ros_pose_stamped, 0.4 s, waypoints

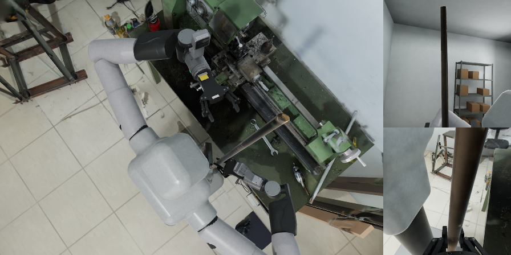R 180 -65 188, -36 83 -43, 93 36 -8, 16. L 235 46 635, -24 -94 24, -96 26 7, 70. Camera 64 -27 1329, 11 13 -99, 79 -62 0
right_pose: {position: {x: 0.1804, y: -0.0650, z: 0.1883}, orientation: {x: -0.496, y: -0.683, z: -0.274, w: 0.460}}
right_gripper: {position: 0.0164}
left_pose: {position: {x: 0.2351, y: 0.0465, z: 0.6350}, orientation: {x: 0.396, y: -0.473, z: 0.462, w: 0.637}}
left_gripper: {position: 0.0704}

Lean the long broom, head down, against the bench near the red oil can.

right_pose: {position: {x: 0.1823, y: -0.0349, z: 0.2045}, orientation: {x: -0.468, y: -0.701, z: -0.262, w: 0.470}}
right_gripper: {position: 0.0000}
left_pose: {position: {x: 0.2337, y: 0.0359, z: 0.6402}, orientation: {x: 0.387, y: -0.473, z: 0.461, w: 0.644}}
